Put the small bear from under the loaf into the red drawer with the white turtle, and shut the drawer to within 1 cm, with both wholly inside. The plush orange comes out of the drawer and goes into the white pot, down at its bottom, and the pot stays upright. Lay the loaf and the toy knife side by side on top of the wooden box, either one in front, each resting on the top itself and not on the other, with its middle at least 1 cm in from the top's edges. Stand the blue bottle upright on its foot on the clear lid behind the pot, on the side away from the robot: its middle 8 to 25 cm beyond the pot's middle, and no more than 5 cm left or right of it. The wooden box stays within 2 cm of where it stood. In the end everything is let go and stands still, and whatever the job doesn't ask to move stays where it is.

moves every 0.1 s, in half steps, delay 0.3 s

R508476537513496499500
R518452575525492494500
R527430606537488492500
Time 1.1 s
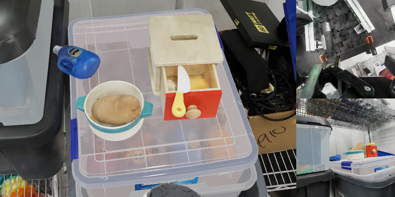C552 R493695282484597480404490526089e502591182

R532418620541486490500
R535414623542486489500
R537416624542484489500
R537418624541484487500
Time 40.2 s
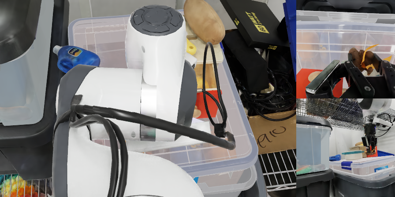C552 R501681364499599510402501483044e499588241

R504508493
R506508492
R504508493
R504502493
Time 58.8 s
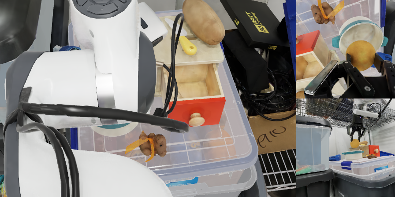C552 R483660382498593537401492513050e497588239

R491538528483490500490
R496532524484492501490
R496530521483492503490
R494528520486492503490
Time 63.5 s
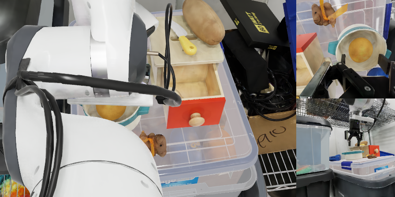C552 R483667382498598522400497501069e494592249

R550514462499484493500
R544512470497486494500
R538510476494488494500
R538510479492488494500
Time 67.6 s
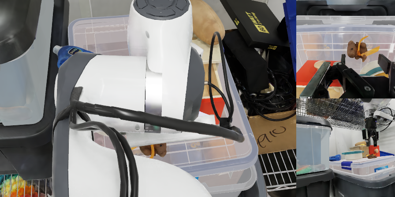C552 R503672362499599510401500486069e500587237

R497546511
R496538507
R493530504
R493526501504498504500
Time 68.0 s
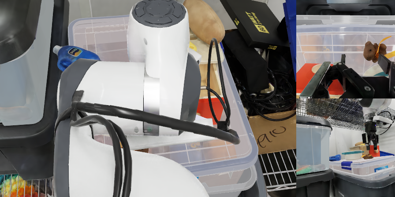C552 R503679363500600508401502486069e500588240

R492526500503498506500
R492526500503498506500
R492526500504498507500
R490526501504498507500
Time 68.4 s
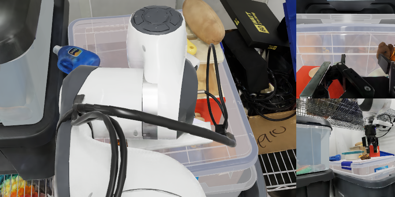C552 R504683364501600508401503486069e499589243

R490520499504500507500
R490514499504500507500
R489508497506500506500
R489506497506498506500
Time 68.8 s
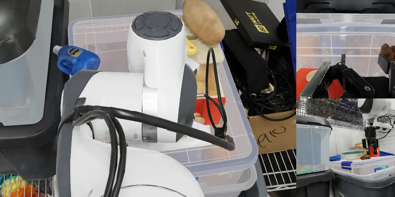C552 R504686365501600508401502486069e499589244

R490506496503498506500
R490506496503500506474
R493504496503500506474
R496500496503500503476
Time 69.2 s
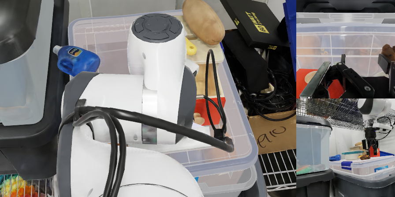C552 R504686365501600508401502486069e498589244

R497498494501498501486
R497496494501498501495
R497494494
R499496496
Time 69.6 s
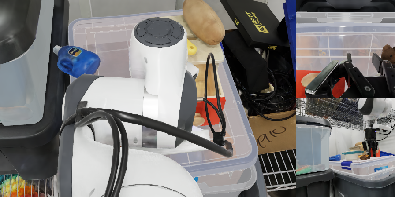C552 R503688365499600509401501486044e499589244

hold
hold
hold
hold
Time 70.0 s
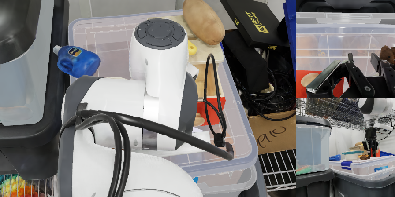C552 R502687364499599510401500485042e499589243

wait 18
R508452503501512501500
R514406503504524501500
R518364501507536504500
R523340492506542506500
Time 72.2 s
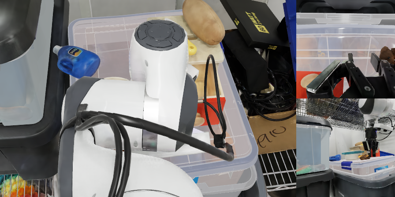C552 R502687364499599510401500485042e499589242

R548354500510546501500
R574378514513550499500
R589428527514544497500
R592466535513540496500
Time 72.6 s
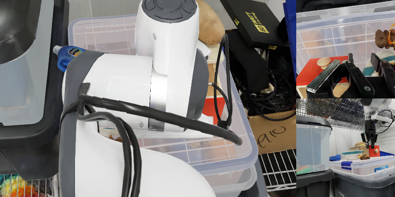C552 R505670368498599516400498500042e500588239

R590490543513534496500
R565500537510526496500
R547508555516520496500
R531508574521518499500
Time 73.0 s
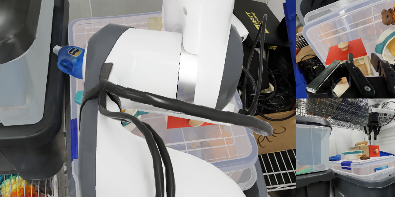C552 R516657372501597525402496520042e502587237

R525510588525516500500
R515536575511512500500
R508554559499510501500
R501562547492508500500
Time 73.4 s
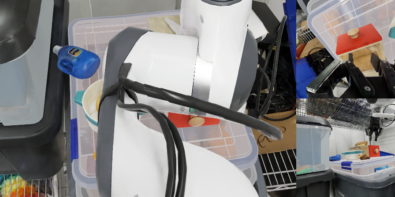C552 R524658380505594534404495528042e503588240

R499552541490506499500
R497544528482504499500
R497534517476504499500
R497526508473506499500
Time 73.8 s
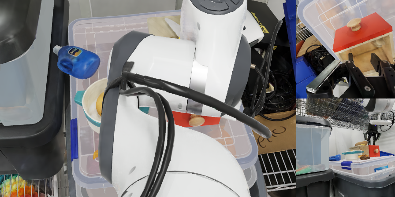C552 R526666388506593535405495530042e501591248

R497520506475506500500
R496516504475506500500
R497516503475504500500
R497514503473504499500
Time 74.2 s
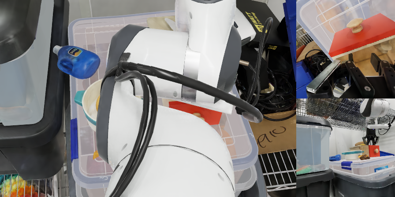C552 R526672390508596526405500530042e500595256

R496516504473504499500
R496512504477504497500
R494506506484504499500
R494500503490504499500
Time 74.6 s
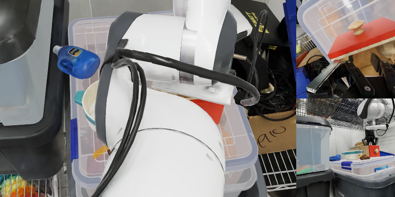C552 R526675390509599514405504531042e499599262

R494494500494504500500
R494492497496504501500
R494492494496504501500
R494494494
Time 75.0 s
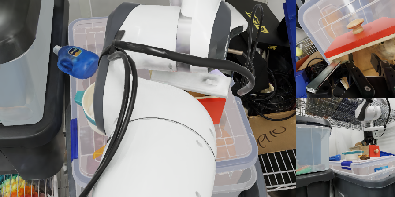C552 R526677391510599508405507530042e499603267

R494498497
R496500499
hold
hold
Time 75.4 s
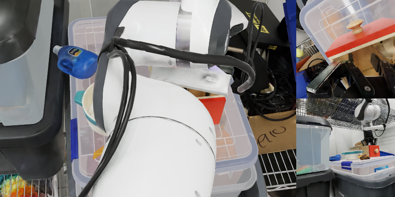C552 R526676390510599506405508531042e499604268

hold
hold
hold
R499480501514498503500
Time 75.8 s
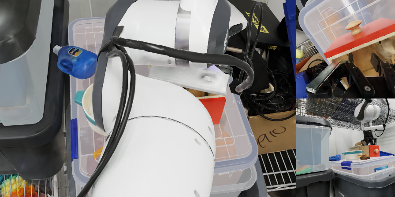C552 R525676390510599506405508532042e499604268

R499458504530496507500
R497438500542490509500
R496428482547486510500
R490424465544474513500
R483428452540466511500
R463444432528460509500
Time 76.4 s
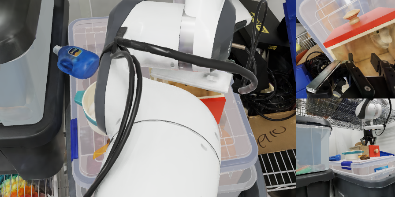C552 R526671395508598519405502532042e500601264

R448460417517460503500
R449478424508468500500
R442494422500472497510
R438508421493476493510
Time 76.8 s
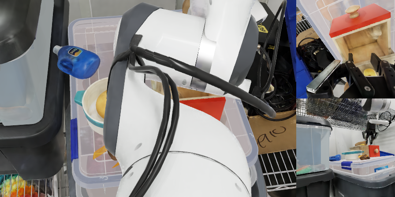C552 R525660392500593536402492519042e502593251

R434516414487476490509
R431518405482476487506
R431516402479478487506
R435512401479480487506
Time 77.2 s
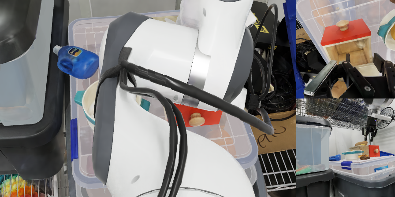C552 R516658383495594535401492507052e502589242

R435520409482482487506
R434530416483482489506
R438538426483484489505
R458532441487488490500
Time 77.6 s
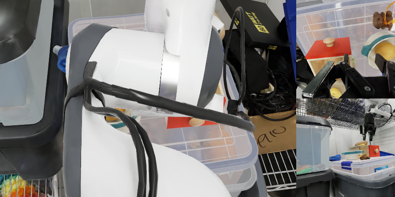C552 R504659373496597524400496497058e501587237

R468534456490492493504
R476532465493494493500
R479534470494494494500
R480532475494494494500
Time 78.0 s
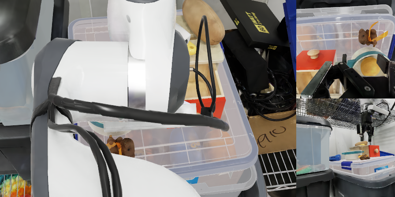C552 R494663365497599516400498490064e500587235

R484530479497494494500
R489526483497496494500
R490524484497496494500
R492524486497496494500
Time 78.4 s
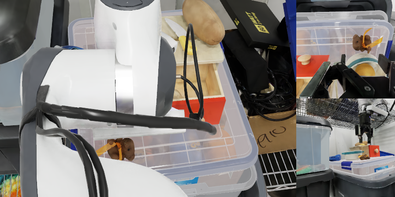C552 R490667362496599512401498488069e499587235

R490524487497496494500
R492522486497496494500
R496518487
R499514487
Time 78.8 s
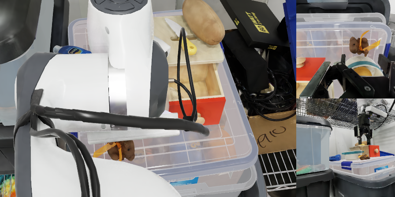C552 R488669362497599511401498487069e499587236

R503510489
R503508489
R503508489
R503508489
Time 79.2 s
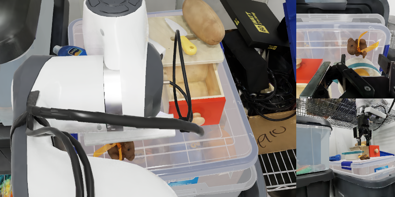C552 R486671361497599510401498486069e498587237

R504508490
R506504492
R506500494
R504496496
R503496497
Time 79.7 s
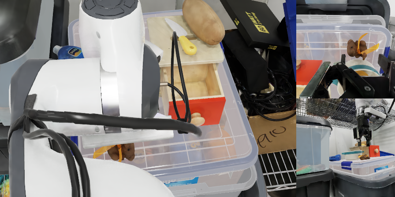C552 R486672360498600509401500485069e498587237

R501496499
hold
hold
R499502504
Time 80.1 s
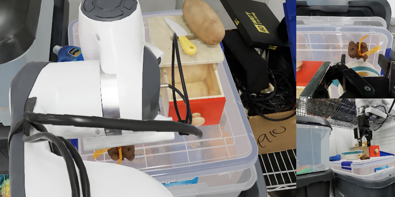C552 R487672360499600509401500485069e499587236

R499502504
R499502504
hold
hold
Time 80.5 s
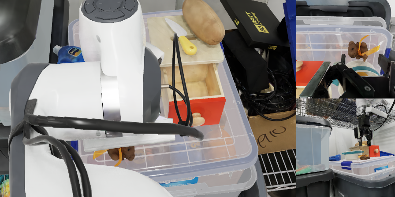C552 R487672359499600509401500485069e499587235

R499526507500504500500
R497544511
R496558513500506500500
R496560513500506500500
R496544513
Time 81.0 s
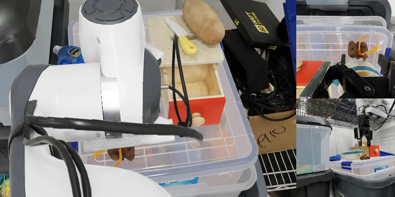C552 R487673360499599510401500486069e499587235

R496536510
R497528508
R497524508
R497524506
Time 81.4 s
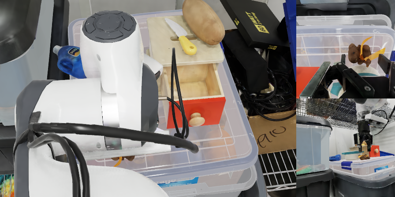C552 R486680361499599510401501488069e498587238

R497524506
R496524507
R497524508
R497520508
